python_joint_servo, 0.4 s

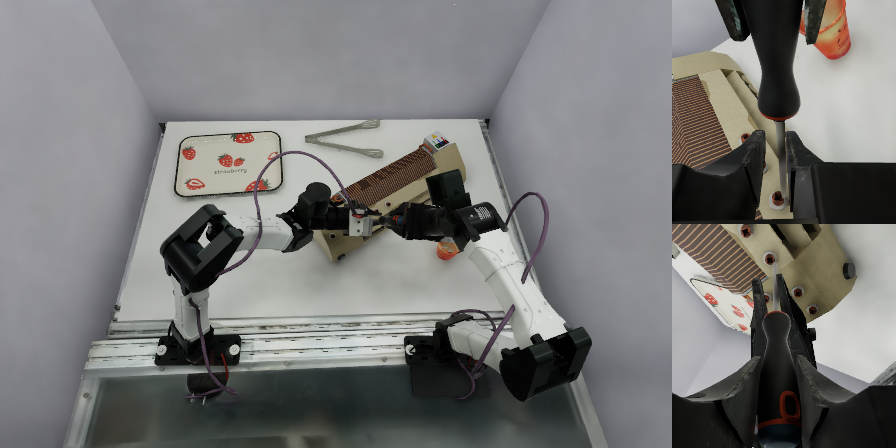R joints 18 61 61 -57 -7 113, 251 -165 215, 46 28 -84, -89 11 -44, 26. L joints -47 110 60 38 37 40, 297 -137 147, 9 -98 -16, -86 1 -52, 13. Camera -189 -6 958, 50 -3 -86, -1 -100 3
right.servo_j([0.318, 1.073, 1.070, -1.000, -0.130, 1.970])
right.gripper.move(0.026)
left.servo_j([-0.820, 1.916, 1.039, 0.666, 0.654, 0.690])
left.gripper.move(0.013)

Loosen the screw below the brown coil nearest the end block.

right.servo_j([0.326, 1.080, 1.067, -0.984, -0.102, 1.983])
right.gripper.move(0.000)
left.servo_j([-0.820, 1.917, 1.042, 0.668, 0.659, 0.686])
left.gripper.move(0.012)
